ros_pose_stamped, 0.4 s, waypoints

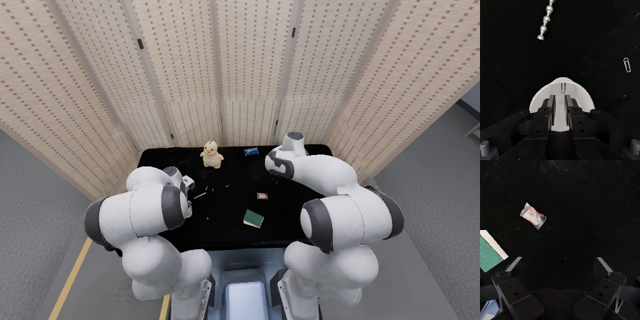R 479 -213 210, 0 0 -100, 53 -85 0, 85. L 379 332 90, 0 0 -100, -63 -78 0, 13. Camera -120 33 1109, 63 -1 -78, -1 -100 1
right_pose: {position: {x: 0.4793, y: -0.2125, z: 0.2096}, orientation: {x: -0.961, y: -0.278, z: 0.001, w: 0.000}}
right_gripper: {position: 0.0849}
left_pose: {position: {x: 0.3789, y: 0.3318, z: 0.0896}, orientation: {x: 0.943, y: -0.334, z: 0.002, w: 0.000}}
left_gripper: {position: 0.0132}

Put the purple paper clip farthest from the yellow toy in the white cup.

right_pose: {position: {x: 0.4796, y: -0.2125, z: 0.2097}, orientation: {x: -0.961, y: -0.278, z: 0.001, w: 0.000}}
right_gripper: {position: 0.0848}
left_pose: {position: {x: 0.3563, y: 0.2850, z: 0.1384}, orientation: {x: 0.944, y: -0.331, z: -0.002, w: -0.002}}
left_gripper: {position: 0.0137}
